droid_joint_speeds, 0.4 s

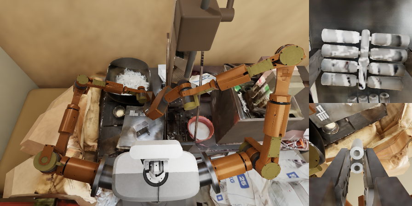R joints 47 72 150 116 113 -21 39, 280 24 482, 11 52 -85, -90 42 14, 8. L joints -5 82 17 -83 -104 46 17, 453 -10 133, -5 -29 -96, -99 17 0, 61. Camera -152 13 1286, 51 -2 -86, -3 -100 1

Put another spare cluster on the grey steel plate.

[0.00, 0.00, 0.00, 0.00, 0.00, 0.00, 0.00, 1.00, 0.06, 0.02, 0.02, 0.04, 0.00, -0.02, 0.02, 0.07]
